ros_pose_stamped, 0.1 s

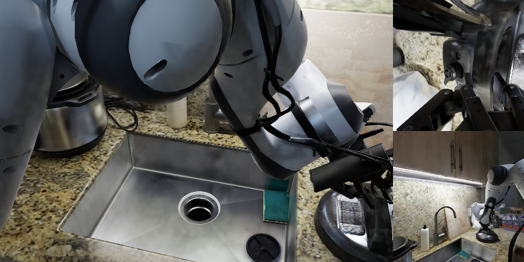R 531 -493 252, 0 -62 -78, -7 78 -62, 32. Camera -55 -287 787, 77 25 -59, 31 -95 0
pose: {position: {x: 0.5311, y: -0.4927, z: 0.2518}, orientation: {x: 0.033, y: -0.944, z: 0.329, w: 0.009}}
gripper: {position: 0.0318}

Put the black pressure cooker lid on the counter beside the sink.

pose: {position: {x: 0.5297, y: -0.4749, z: 0.2704}, orientation: {x: 0.035, y: -0.945, z: 0.326, w: 0.012}}
gripper: {position: 0.0421}
